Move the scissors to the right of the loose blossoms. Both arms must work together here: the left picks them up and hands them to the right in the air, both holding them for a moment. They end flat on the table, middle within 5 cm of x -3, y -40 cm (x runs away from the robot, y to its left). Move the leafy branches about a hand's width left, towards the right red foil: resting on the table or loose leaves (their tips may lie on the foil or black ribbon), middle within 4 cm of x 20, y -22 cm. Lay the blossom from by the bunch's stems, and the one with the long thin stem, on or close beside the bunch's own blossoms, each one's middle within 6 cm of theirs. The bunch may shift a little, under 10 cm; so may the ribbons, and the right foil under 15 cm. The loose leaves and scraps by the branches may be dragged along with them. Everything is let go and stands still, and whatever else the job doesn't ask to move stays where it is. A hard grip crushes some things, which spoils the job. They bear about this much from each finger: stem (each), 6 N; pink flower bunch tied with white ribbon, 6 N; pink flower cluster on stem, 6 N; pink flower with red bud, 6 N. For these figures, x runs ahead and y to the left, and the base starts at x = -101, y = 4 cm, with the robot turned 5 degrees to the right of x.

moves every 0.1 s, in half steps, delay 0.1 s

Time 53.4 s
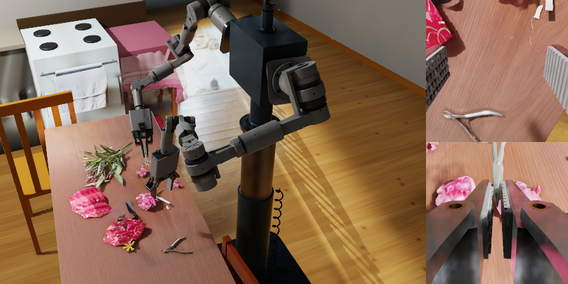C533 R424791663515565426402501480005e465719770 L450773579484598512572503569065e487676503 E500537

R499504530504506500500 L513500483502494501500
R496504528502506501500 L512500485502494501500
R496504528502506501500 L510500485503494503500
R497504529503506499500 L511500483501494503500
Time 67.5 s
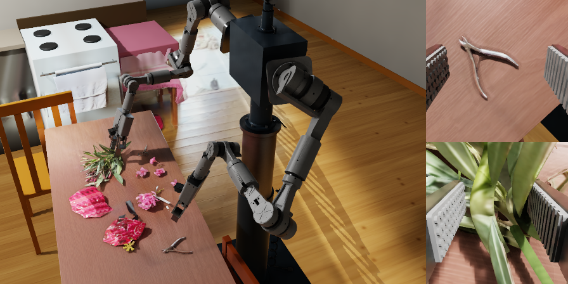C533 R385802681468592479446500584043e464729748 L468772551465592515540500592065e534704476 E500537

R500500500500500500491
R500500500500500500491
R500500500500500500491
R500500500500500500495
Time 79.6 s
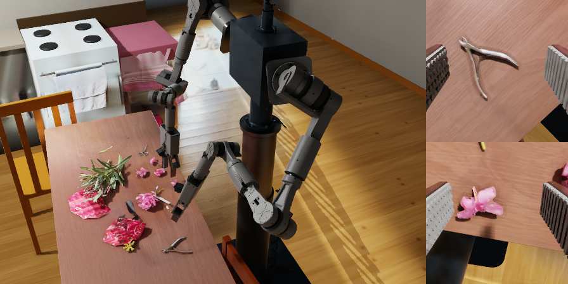C533 R451793635494600495448501586060e460730709 L468772551465592515540500592065e534704476 E500537

R510504495
R510506497e488494498
R507506498e484492498
R505504498
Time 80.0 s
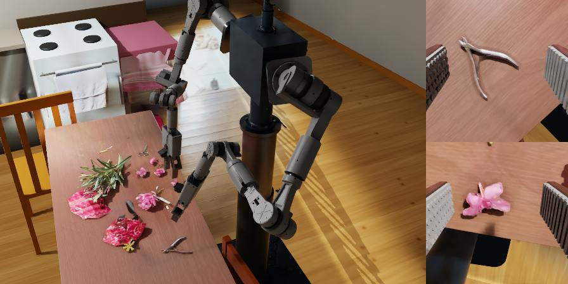C533 R454794634494600495448501586060e459729708 L468772551465592515540500592065e534704476 E500537

R507504498
R507504498
R507504498e489494496
R507504498e484492496
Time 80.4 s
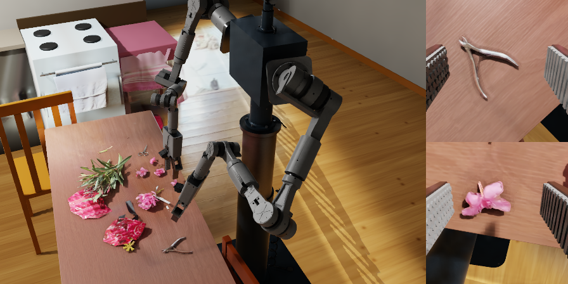C533 R455795634494600495449501586060e458729708 L468772551465592515540500592065e534704476 E500537

R505504498
R505504498
R507504498
R508504497
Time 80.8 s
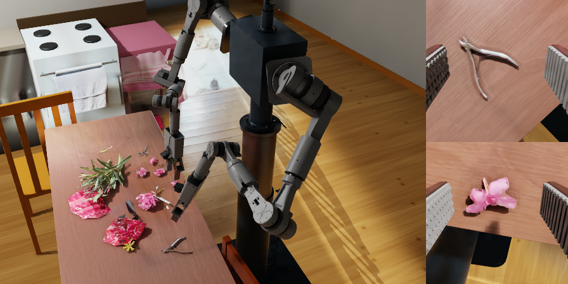C533 R455796634493600495449500586060e457728708 L468772551465592515540500592065e534704476 E500537

R508504497e489494494
R507504498e486492497
hold
hold
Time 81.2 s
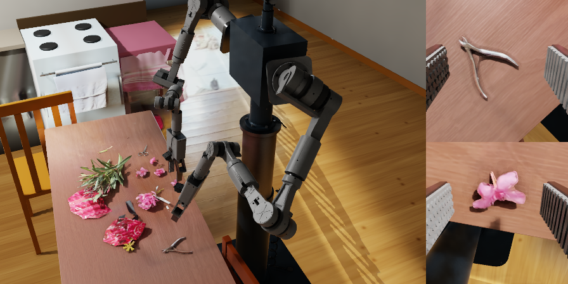C533 R457796633494600495448501586060e457728708 L468772551465592515540500592065e534704476 E500537

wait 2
R502512501
R505524504
R503514503
R503514503
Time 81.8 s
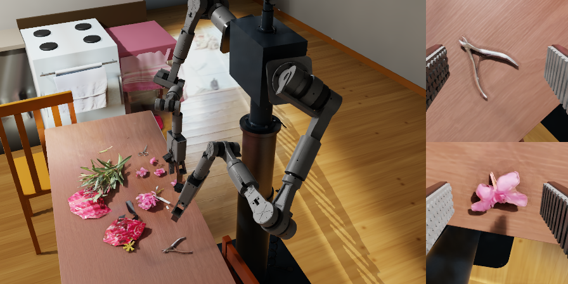C533 R458799633494600495449501586060e457728709 L468772551465592515540500592065e534704476 E500537

R506524502
R506516502e490496498
R504514501e488494498
R501522503503500499500
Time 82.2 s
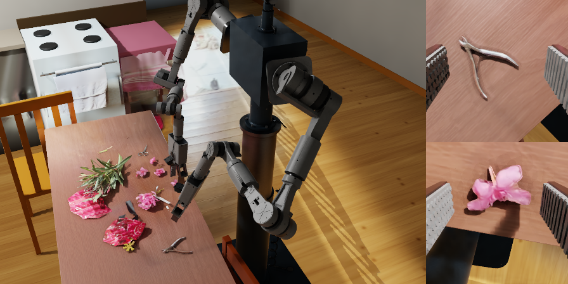C533 R459803633494600495448501586060e457728709 L468772551465592515540500592065e534704476 E500537

R503516503
R504514501
R504520501
R503516503
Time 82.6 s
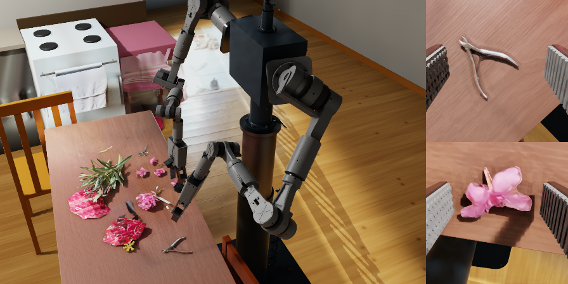C533 R458807634494600496449500586060e457728709 L468772551465592515540500592065e534704476 E500537

R502506501500500500480
R502500501500500500480
R500500500500500500488
hold
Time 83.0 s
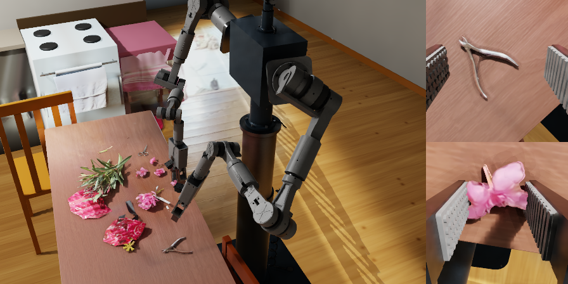C533 R459808635494600496449500586038e458729710 L468772551465592515540500592065e534704476 E500537

hold
hold
R500488500
R500476500
R500472500e480490497
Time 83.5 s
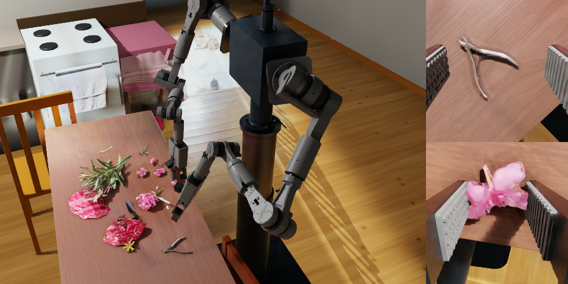C533 R459806635494600497449500586038e457728710 L468772551465592515540500592065e534704476 E500537

R501478498e480490497
R496478499
R498474499
R499472497
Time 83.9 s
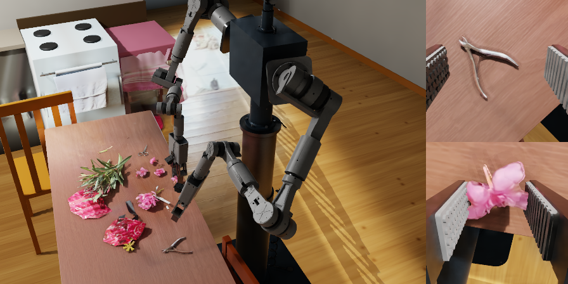C533 R460801635494600496449500586038e454727709 L468772551465592515540500592065e534704476 E500537

R500482500
R500494500
hold
hold
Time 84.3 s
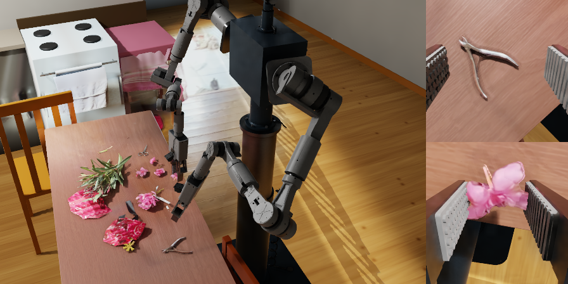C533 R459798634494600496449500586038e453726708 L468772551465592515540500592065e534704476 E500537

hold
R491500495500490500500
R482498491500480500500
R474498490499474502500
R472498489500472500500
R478498491500480500500
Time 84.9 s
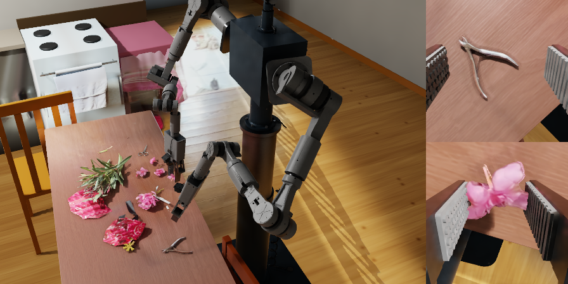C533 R455798632495600495434500575038e449724708 L468772551465592515540500592065e534704476 E500537

R478498491499480502500
R476500491500472500500
R479500492500478500500
R479498492500480500500
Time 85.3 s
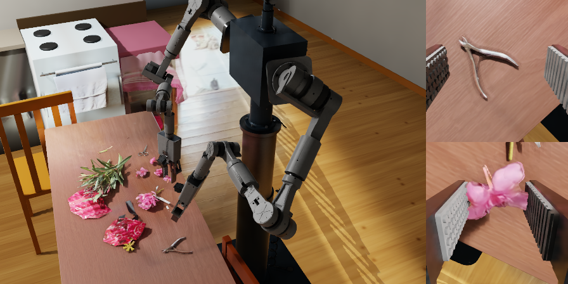C533 R451798630496600494422500563038e443720707 L468772551465592515540500592065e534704476 E500537

R478500491500472500500
R481500493501480503500
R479498492502480501500
R476500489500470500500
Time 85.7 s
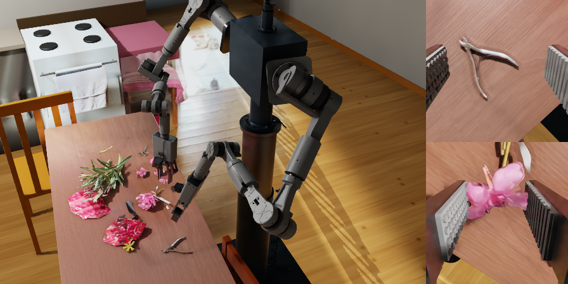C533 R447798628497600494412500547038e439717706 L468772551465592515540500592065e534704476 E500537

R481500493499480502500
R481498495500484500500
R478500491500478500500
R474502490500478500500
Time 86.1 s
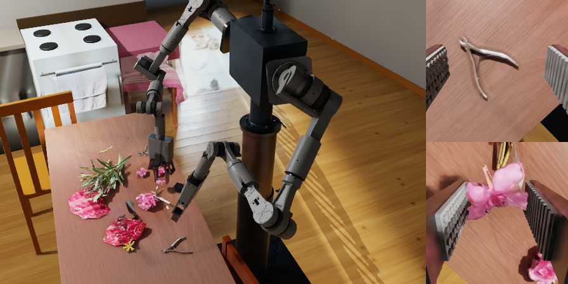C533 R442798626497600493405500531038e436714704 L468772551465592515540500592065e534704476 E500537

R476502489500478500500
R474502490500478500500
R474500490500478500500
R474502490500476500500
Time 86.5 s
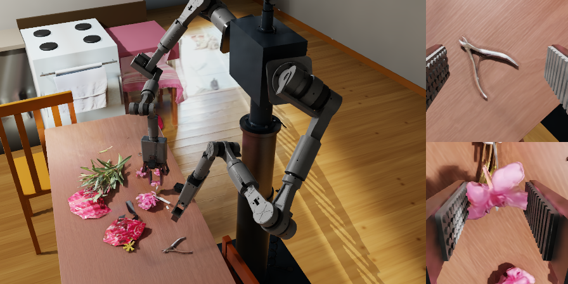C533 R437798624499600493401500514038e433711703 L468772551465592515540500592065e534704476 E500537

R474502490500474500500
R478502491499480502500
R478504491499480502500
R479504492500476500500
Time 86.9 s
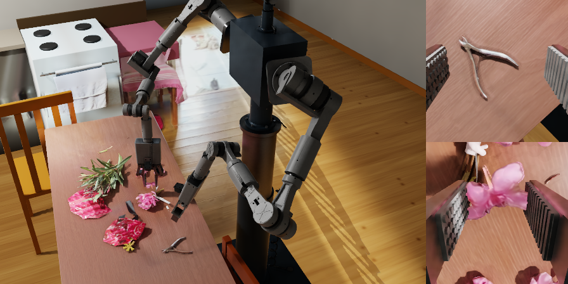C533 R432799622500600492400499496038e430708701 L468772551465592515540500592065e534704476 E500537

R479502492500478500500
R481504493502478501500
R483508494502480501500
R488508493500482500500e504500491
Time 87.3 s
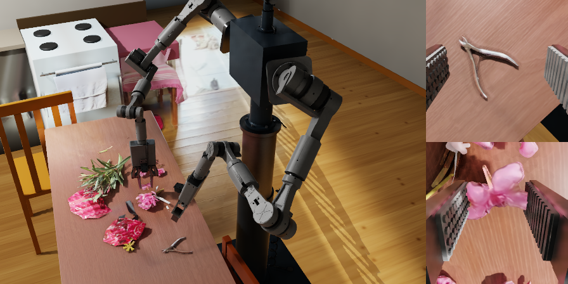C533 R427800621500600493402499479038e429705699 L468772551465592515540500592065e534704476 E500537

R493504495500488500500
R496506494500494500500
R495508496
R497508497500496500500
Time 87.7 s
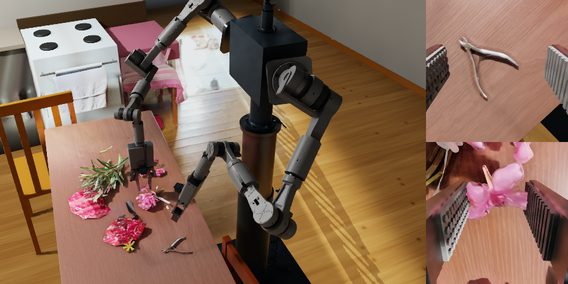C533 R426802620501600494404499473038e430705697 L468772551465592515540500592065e534704476 E500537

R497508497
R497508497
R496506499500498500500
R499506497
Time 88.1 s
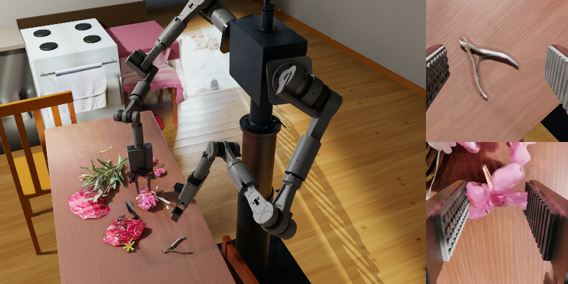C533 R425804620501600494404499471038e430705696 L468772551465592515540500592065e534704476 E500537

R501506498
R501506498
R500508500
R501508498
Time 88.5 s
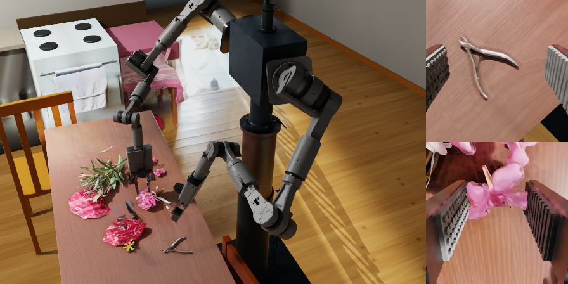C533 R425805619501600494404499471038e431706696 L468772551465592515540500592065e534704476 E500537

R501508498
R501508498
R501508498
R503508499
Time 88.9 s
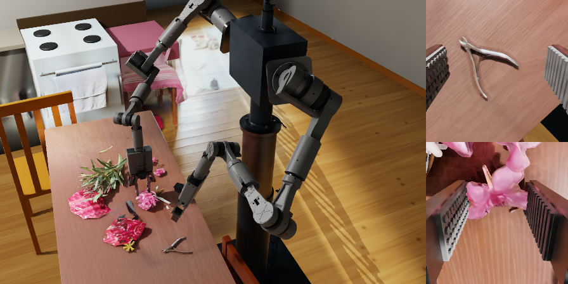C533 R425807619501600494404499471038e431706695 L468772551465592515540500592065e534704476 E500537

R502506501
R500502500501500498512
R500500500500500500512
R500500500500500500509
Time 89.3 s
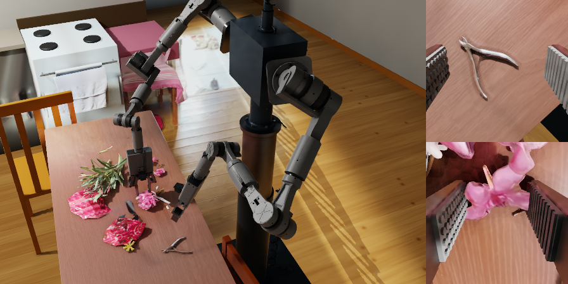C533 R425808619501600494404499471047e432706694 L468772551465592515540500592065e534704476 E500537

hold
hold
hold
hold
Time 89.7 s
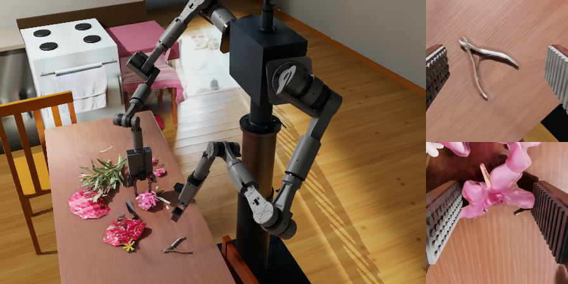C533 R425808619501600494404499471048e432706695 L468772551465592515540500592065e534704476 E500537

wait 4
R499496504500496500500
R497492507500494500500
R493494512500490500500
R489498517502488501500
R491500518504490501500
